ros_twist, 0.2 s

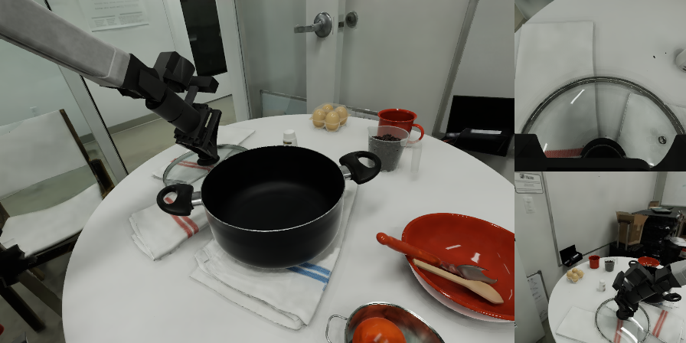R 591 172 57, 61 19 -77, 28 -96 -1, 43. Camera 332 -357 356, 52 66 -54, 73 -67 -11

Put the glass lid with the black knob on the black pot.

twist: {linear: {x: 0.024, y: 0.016, z: 0.065}, angular: {x: 0.06, y: -0.13, z: 0.01}}
gripper: {position: 0.000}
